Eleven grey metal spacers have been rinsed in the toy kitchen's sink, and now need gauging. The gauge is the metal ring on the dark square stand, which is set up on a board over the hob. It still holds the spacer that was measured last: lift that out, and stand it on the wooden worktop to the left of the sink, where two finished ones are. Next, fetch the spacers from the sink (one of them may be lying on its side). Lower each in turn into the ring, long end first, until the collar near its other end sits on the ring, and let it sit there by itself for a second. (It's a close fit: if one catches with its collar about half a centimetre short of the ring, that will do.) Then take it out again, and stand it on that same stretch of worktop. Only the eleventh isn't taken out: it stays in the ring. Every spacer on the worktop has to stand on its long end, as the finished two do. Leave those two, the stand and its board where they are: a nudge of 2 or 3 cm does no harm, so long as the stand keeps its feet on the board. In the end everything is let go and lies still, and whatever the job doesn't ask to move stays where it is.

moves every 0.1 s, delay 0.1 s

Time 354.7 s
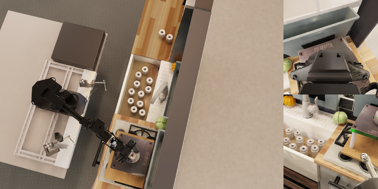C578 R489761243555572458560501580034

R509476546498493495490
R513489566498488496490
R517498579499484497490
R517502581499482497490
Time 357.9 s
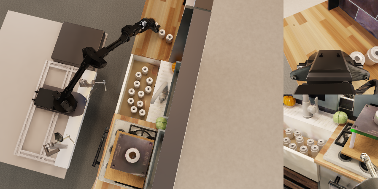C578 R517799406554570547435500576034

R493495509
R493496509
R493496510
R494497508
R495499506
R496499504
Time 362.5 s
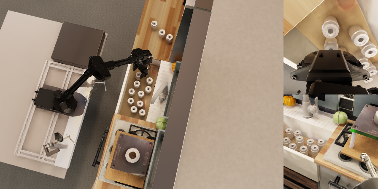C578 R493819346473593474436503577047

hold
R500506497500499500500
R499513494
R498515495
R498514498
R499508500
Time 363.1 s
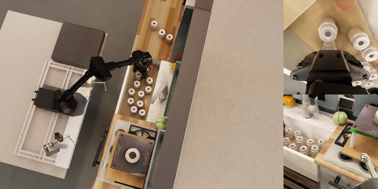C578 R493823345474593474436504577047

R500503501
hold
hold
hold
R499500501501500500460
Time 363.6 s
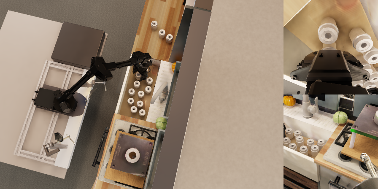C578 R493825345473592473436503577047

R499500501501500500460
R500499501500500499466
R500499501500500499467
R500499501500500500467
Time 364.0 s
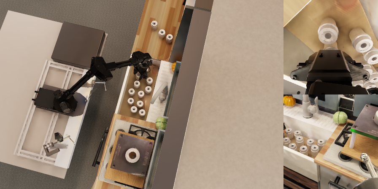C578 R493825345473593473436503577034

R500499501500500500467
R501487500
R502474499501499500490
R500464499501501500490
R501455501501504499490
R497450489501513498490
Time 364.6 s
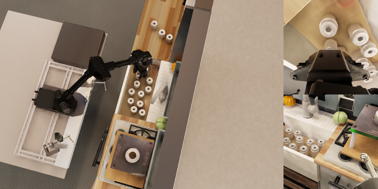C578 R493815344472592473436503577034

R493449476501521498490
R490450462500529498490
R490454455500534498490
R488461455501535499490
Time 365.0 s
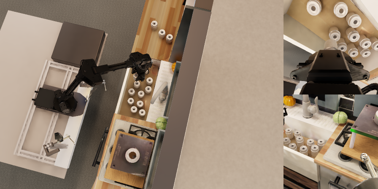C578 R489801335468593481461505592034

R488464457501535498490
R489467458500535498490
R490469460500535498490
R492471461500535498490
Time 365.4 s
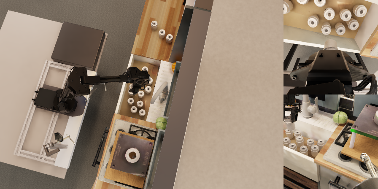C578 R485788318465594499513506599034

R492472461500535499490
R494473461501534498490
R494474461501535498490
R495475461500535498490
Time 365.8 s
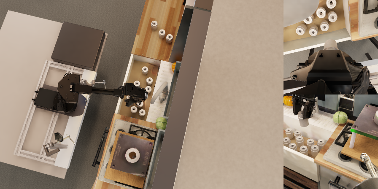C578 R483779304470594514557506582034

R496476461500535498490
R497476460500535498490
R498476460500535498490
R501475458500535497490
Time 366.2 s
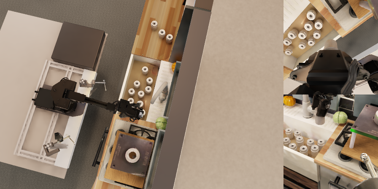C578 R481772289479594525588507547034

R501475458500534497490
R502475456500534496490
R503477454500534497490
R505478451500534498490
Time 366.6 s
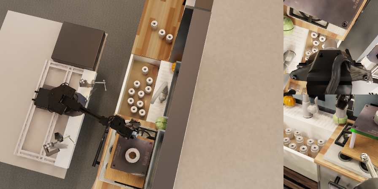C578 R483763273496595530600504502034

R506479449500534498490
R507482449500530498490
R506484450501526498490
R506493458501520498490
